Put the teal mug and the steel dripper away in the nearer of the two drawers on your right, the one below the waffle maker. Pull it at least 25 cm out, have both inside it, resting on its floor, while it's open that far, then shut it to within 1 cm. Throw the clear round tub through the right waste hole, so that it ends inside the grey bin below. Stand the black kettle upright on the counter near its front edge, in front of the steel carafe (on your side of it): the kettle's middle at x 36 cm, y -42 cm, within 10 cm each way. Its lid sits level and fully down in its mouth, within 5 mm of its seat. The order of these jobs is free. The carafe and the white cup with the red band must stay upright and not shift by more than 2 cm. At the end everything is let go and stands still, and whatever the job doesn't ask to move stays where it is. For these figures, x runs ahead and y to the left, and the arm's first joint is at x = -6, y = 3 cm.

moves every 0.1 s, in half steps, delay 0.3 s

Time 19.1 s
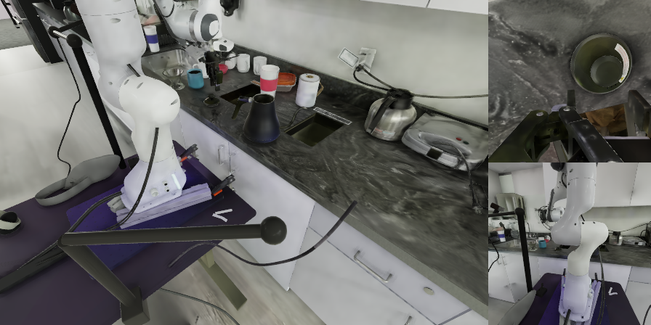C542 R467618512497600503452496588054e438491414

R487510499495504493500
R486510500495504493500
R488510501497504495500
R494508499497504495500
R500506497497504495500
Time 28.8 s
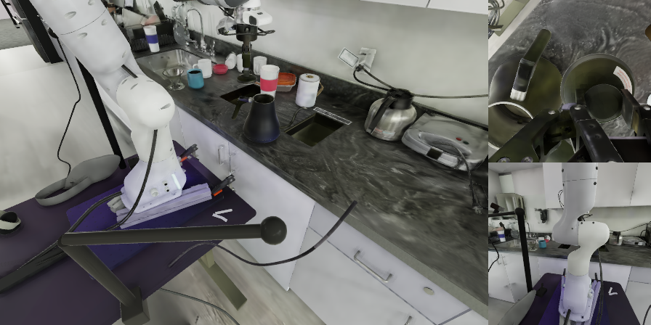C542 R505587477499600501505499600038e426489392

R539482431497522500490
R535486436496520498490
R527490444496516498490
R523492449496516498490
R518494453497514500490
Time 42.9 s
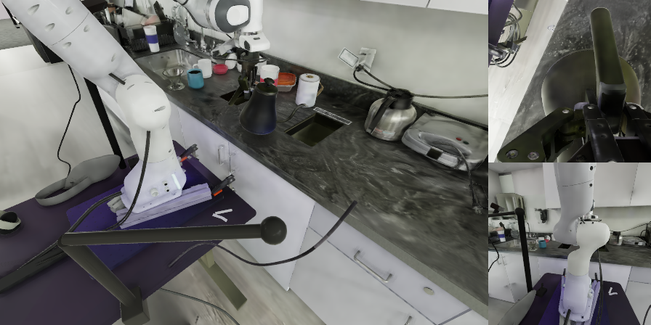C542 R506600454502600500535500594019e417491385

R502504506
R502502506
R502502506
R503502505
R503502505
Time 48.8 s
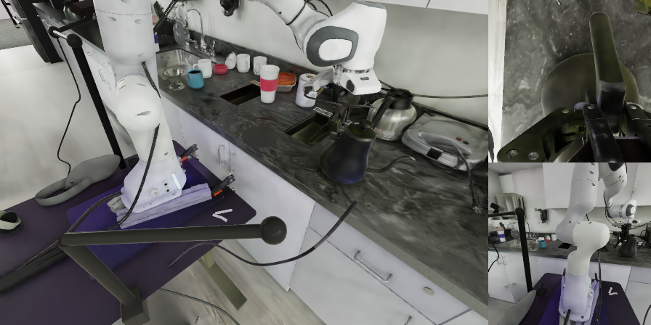C542 R574609402503600500560498580019e463495399

R494522485
R494518487
R497510492
R498502497
hold
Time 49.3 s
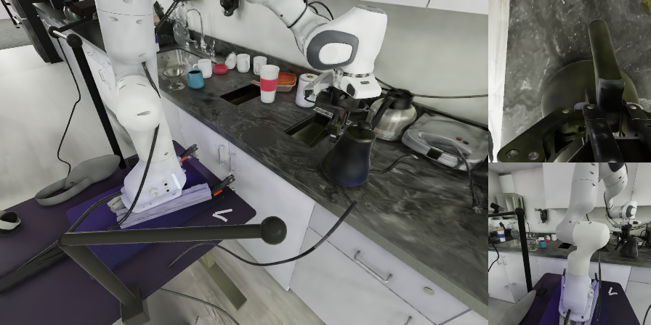C542 R573611400502600499559500581019e464495400

hold
R497502500500500500514
R497500500500500500513
R496484501500500500523
R493468505500500500517
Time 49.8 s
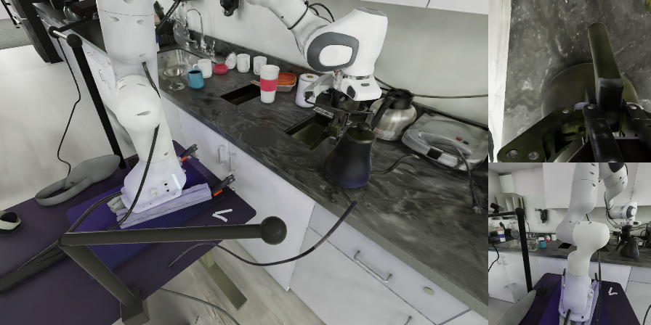C542 R573612400501600499559500581019e464496400

R486418505502498499508
R481372504504498499500
R462356468512500496500
R446358431519502496500
R440404408522506497500
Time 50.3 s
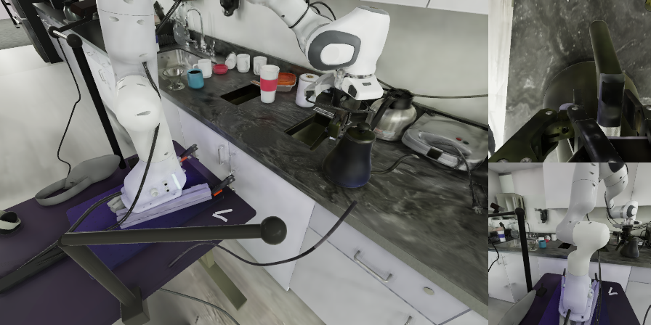C542 R574609399501600500559500581042e463495399

R440446405522506497500
R444482414519506496500
R456498448513504498500
R464514457512504499495
R473524455509506499495
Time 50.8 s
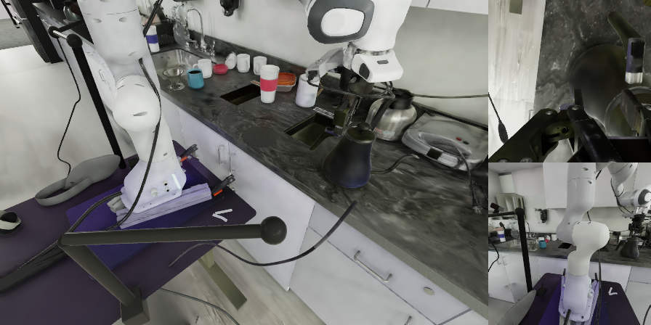C542 R568590384503599510561490578042e452491393

R478532445509506499500
R484528450505506497500
R492538447505506497500
R499546447502508496500
R502556440502508496500
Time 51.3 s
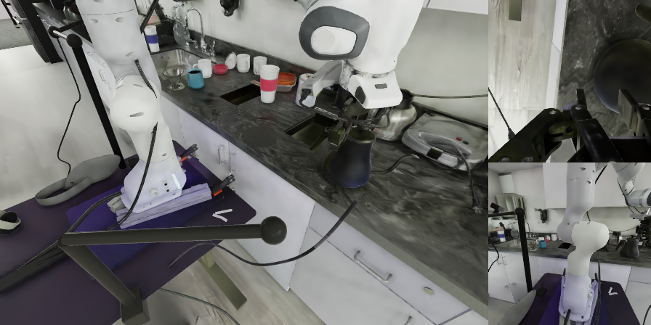C542 R563594371503599516564485575037e451491390

R503548452500506497500
R505552452500506497500
R509554450499506496500
R512560445499506496500
R509550454499506496500
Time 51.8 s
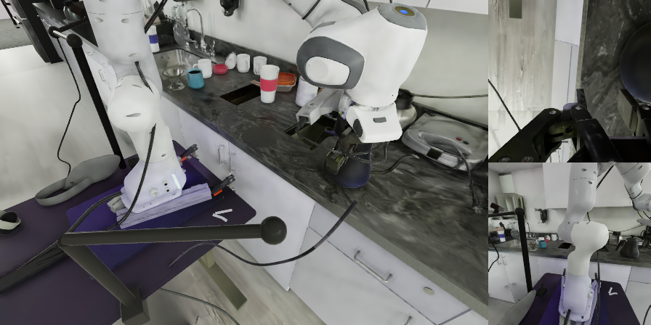C542 R562603359505598518567483572037e456493389

R514554454498506497494
R518556453498504497494
R523562447499504496500
R522552455
R525558453498504497500
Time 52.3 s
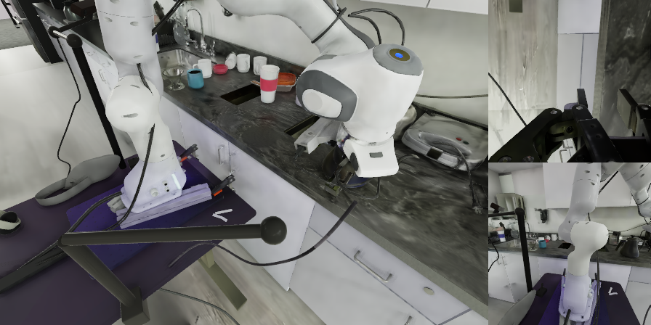C542 R562614350507598518570482569033e464496388

R531560454498504494500
R535568453497504492500
R532556465498502494500
R535560466500502493500
R542562466502500489500
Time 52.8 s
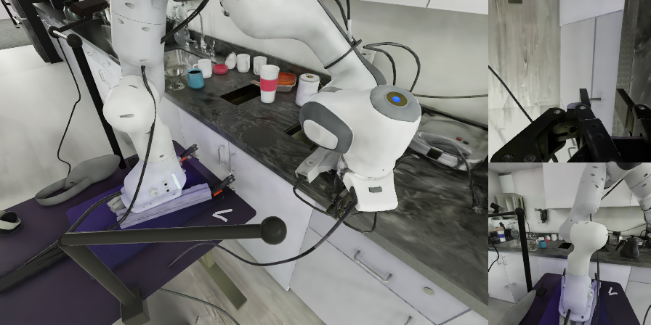C542 R564626340510598518571480567031e474501386

R545568460504500485500
R539556465504500488500
R545558466508502484500
R553558467511502477500
R560560467515504472500
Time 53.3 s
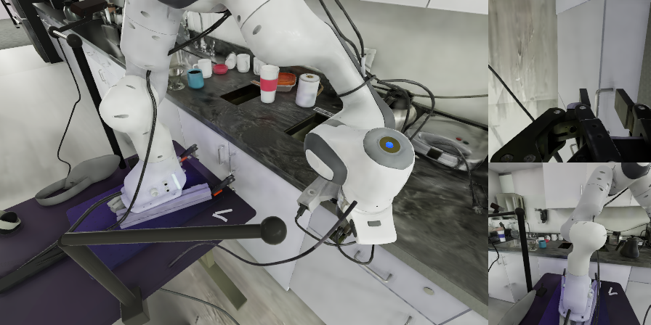C542 R568638332515597519571476566031e483508382

R566562468517504468500
R569556473518506467500
R567546480515506470500
R564536487512506472500
R560526494510504476500
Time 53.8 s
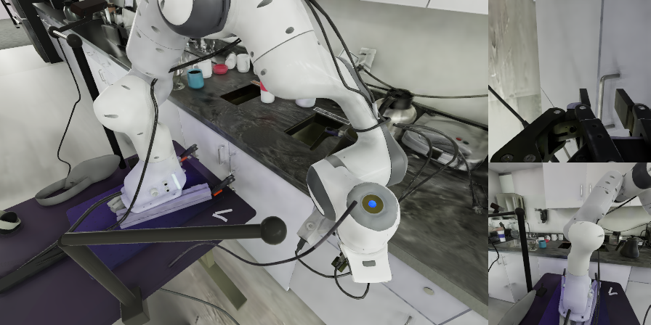C542 R574651326529592528568460562031e490518373

R553516499507504478500
R546510502504502482500
R538506502502502486500
R536502502502502489500
R533502501502502489500
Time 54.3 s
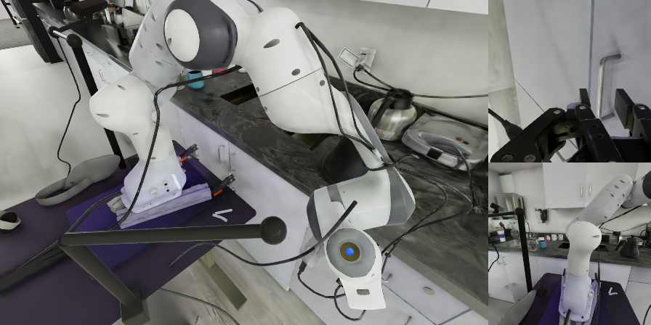C542 R582659322544584533563446556031e493526364

R533502501502502489500
R530502501503504490500
R524500503503502493500
R520496503
R516492506
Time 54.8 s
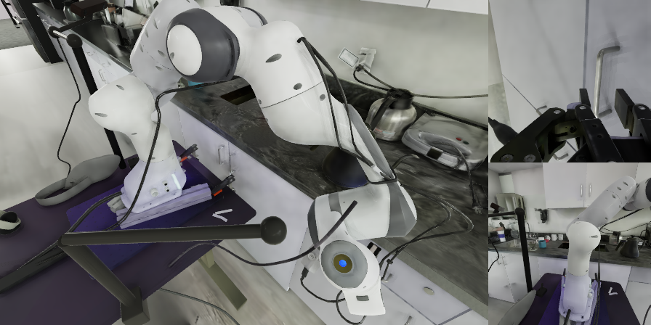C542 R585662322549580534559441554031e494530362

R517488507
R516486508
R512488506
R505492504
R501494502
